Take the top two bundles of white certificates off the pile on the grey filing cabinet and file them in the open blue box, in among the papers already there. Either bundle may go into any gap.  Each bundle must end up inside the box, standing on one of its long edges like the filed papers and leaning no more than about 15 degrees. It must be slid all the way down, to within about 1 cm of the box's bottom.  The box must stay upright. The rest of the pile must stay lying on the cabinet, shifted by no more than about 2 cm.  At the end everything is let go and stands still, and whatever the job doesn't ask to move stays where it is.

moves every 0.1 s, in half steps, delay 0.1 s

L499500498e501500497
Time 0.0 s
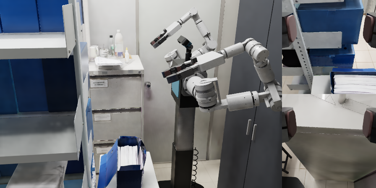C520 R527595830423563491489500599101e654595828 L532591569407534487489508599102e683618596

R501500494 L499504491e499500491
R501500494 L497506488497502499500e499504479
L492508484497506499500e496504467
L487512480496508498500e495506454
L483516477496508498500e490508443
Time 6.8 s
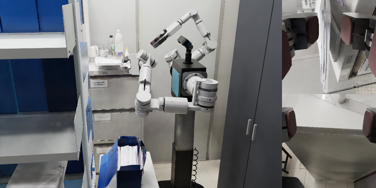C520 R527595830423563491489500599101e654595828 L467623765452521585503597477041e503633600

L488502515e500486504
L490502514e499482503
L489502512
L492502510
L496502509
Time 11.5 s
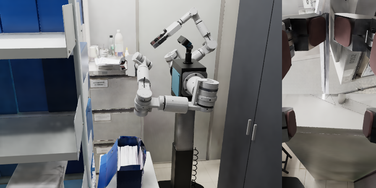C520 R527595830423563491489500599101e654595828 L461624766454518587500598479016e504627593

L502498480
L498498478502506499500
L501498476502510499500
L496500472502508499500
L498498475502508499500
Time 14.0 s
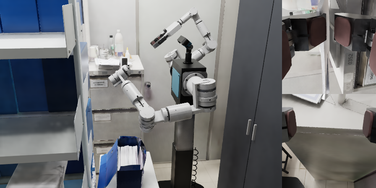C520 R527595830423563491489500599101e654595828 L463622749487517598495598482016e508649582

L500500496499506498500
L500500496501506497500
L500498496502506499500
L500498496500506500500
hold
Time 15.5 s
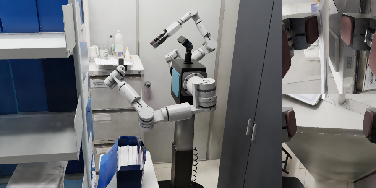C520 R527595830423563491489500599101e654595828 L462622747493517598496598482041e508651585

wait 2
L503500512500496500500
L505502523500492500500
L509502525498494501500
L510504527498494501500
L507502526501492502500
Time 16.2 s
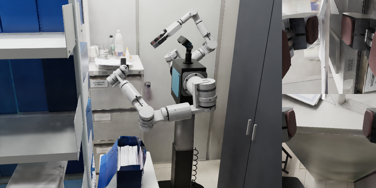C520 R527595830423563491489500599101e654595828 L464622752489517598497598482041e507649585

L508504524499494503500
L508504524498494501500
L507502526500492500500
L508504528498492501500
L509504525498494501500
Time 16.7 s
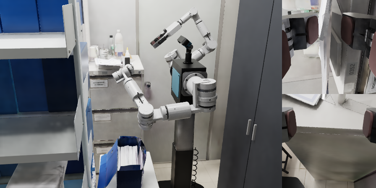C520 R527595830423563491489500599101e654595828 L465623759482518597498598482041e507646586

L508502524499494503500
L506502525498494501500
L507502522498494501500
L506502520
L506502517499496503500
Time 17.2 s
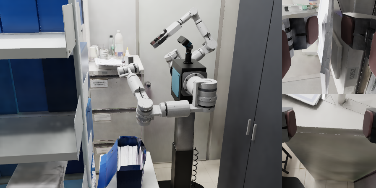C520 R527595830423563491489500599101e654595828 L467624766476518595498598481041e505637587

L505502516500494500500
L506500513
L503500512498498501500
L503502512500496500500
L503502512
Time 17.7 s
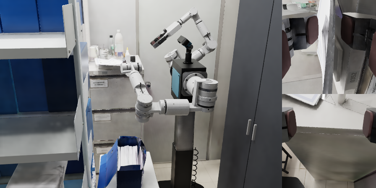C520 R527595830423563491489500599101e654595828 L467624769471518594499598481041e505632589

L504502510499498503500
L503500508
L504500510500498500500
L503500508
L503500508498498501500
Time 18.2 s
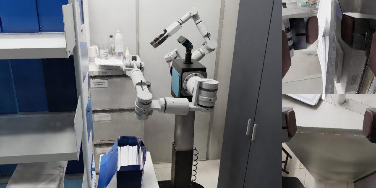C520 R527595830423563491489500599101e654595828 L468624771470518594499598480041e504629591

L501500506
L503500505
L500500504500498500500
L500502504
L503500505
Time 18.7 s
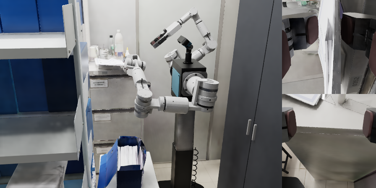C520 R527595830423563491489500599101e654595828 L468624773468518593499598480041e504627592

L503500505500498500500
L500500504
L502500503
L500500504
L501500506500498500500
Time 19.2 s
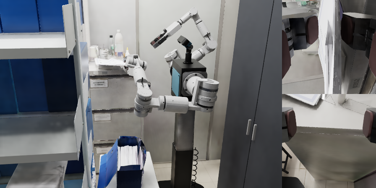C520 R527595830423563491489500599101e654595828 L469624774468518593499598480041e504626593

L501502506
L502500503
hold
L501500502500498500476
L500500500500498500476
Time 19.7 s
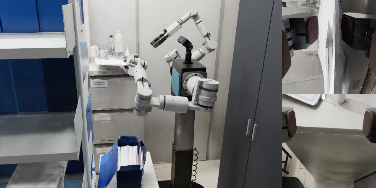C520 R527595830423563491489500599101e654595828 L469624775466518592499598480031e504625594

hold
L500500500502500499506
hold
hold
hold
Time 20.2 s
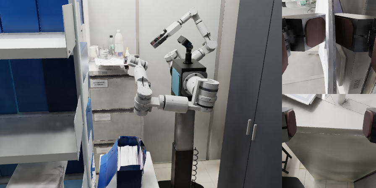C520 R527595830423563491489500599101e654595828 L469625775466518592498598480011e504625595

hold
hold
hold
hold
hold
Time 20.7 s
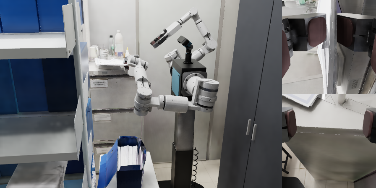C520 R527595830423563491489500599101e654595828 L469625775466519592498598480014e504622596

hold
L496468498497498483500
L494438494494498468500
L496424493495496465500
L494424490495494465500
L495424489496492467500
L494426487496492467500
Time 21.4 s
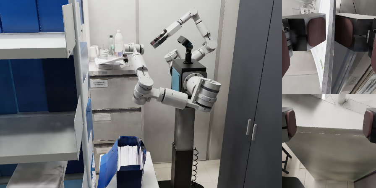C520 R527595830423563491489500599101e654595828 L467610773470533589528593475014e506610601

L496426482496492467500
L495428477498490466500
L497426469499488468500
L499424461499488468500
L502426447499490468500
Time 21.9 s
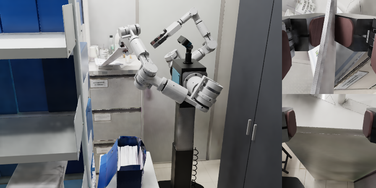C520 R527595830423563491489500599101e654595828 L466592765474546585559577477014e512593610

L505428436499490468500e538434512
L504452450499492479500e528454499
L498476471500496493500
L501486476500498496500
L501486476500498496500
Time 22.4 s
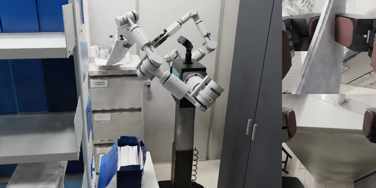C520 R527595830423563491489500599101e654595828 L468580754479552583575563480014e518581612

L501486476501498494500
L501486476500498493500
L503486475500498493500
L502486480
L502492477500498496500
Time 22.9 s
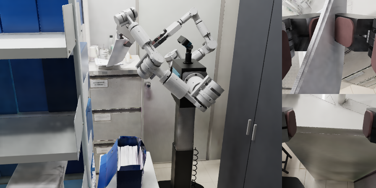C520 R527595830423563491489500599101e654595828 L468577747480553583579558482014e519579610

L503496475
L502494473500498496500
L501494471501498494500
L503496475501498494500e505494473
L502496473e507492477
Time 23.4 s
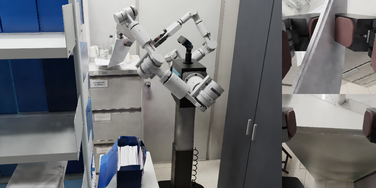C520 R527595830423563491489500599101e654595828 L469575740481553582582554483014e520578607

L498498471498498497500
L502496477500498496500
L502498477501498497500
L504502472501500497500
L504502472501500494500
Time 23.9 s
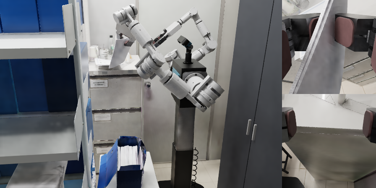C520 R527595830423563491489500599101e654595828 L470575733482555582584551485014e521577601

L502502473
L502502473501498497500
L502502473500498496500
L504500472500500496500
L504500476
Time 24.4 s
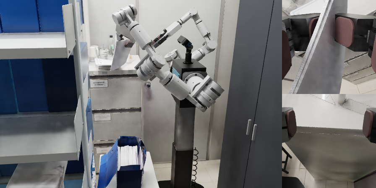C520 R527595830423563491489500599101e654595828 L471576726483555582587548485014e520579596

L501502476501500497500
L502504473500498496500
L503504475
L505504473501500497500
L504504472
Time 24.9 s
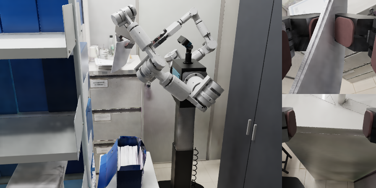C520 R527595830423563491489500599101e654595828 L472577718485556582589544486014e520580591

L502504473501498497500
L502504473501498494500
L504504476
L502504477
L503506475501500497500
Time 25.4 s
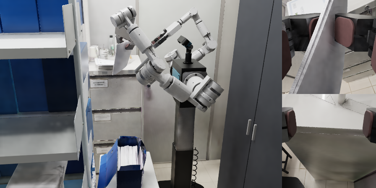C520 R527595830423563491489500599101e654595828 L472578712486556582590542487014e520582585

L504506472500498496500
L504506472
L503506475501500497500
L502506473
L502506473501498497500
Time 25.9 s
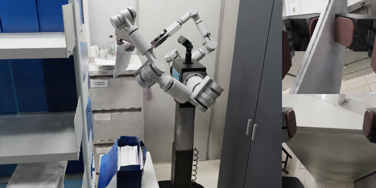C520 R527595830423563491489500599101e654595828 L473580704487556582591539488014e520584580

L504506476
L504506476501498497500
L503508475
L503508475501500497500
L503508475500498496500
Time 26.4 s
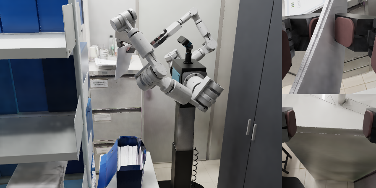C520 R527595830423563491489500599101e654595828 L474582698487556582592537490014e521586574

L502508473
L502508473501498497500
L505508473
L502508477501498497500
L502508477
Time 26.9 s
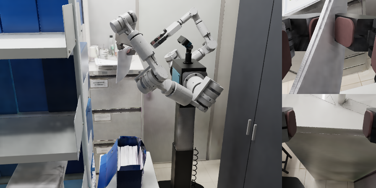C520 R527595830423563491489500599101e654595828 L475584690487557581594533492014e521589569

L504510476501500497500
L503512475
L503512475501498497500
L503510475
L503510475501498497500
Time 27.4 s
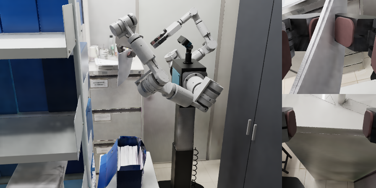C520 R527595830423563491489500599101e654595828 L476587684488557581595531493014e522592564

L503512475
L502510477499498498500
L503512479
L502514477501498497500
L502512477
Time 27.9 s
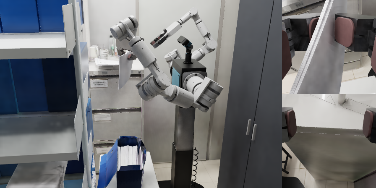C520 R527595830423563491489500599101e654595828 L477590678487557581596529495014e523595559

L502514477501498497500
L504514476
L503514475499498498500
L501514476
L502512480501498497500
